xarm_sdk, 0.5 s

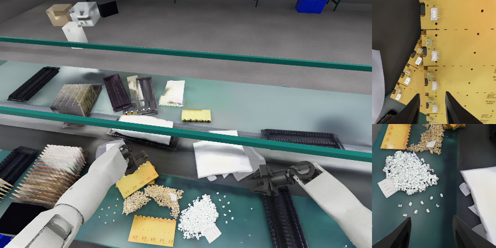R 472 -212 215, 6 77 -64, 100 -8 0, 47. L 612 357 69, 11 6 -99, -81 -57 -12, 28. Base. Camera 158 60 965, 66 0 -76, 0 -100 0
right.set_servo_cartesian([471.7, -212.2, 214.5, 179.6, -50.5, 86.0])
right.set_gripper_position(444)
left.set_servo_cartesian([611.6, 356.7, 68.9, -172.9, -0.9, -54.8])
left.set_gripper_position(268)
base.move(0.0, 0.0, 0.0)

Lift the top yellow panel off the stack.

right.set_servo_cartesian([471.7, -212.1, 214.6, 179.6, -50.6, 85.9])
right.set_gripper_position(442)
left.set_servo_cartesian([611.0, 358.0, 55.4, -173.0, -0.7, -54.8])
left.set_gripper_position(269)
base.move(-0.1, 0.0, 0.0)
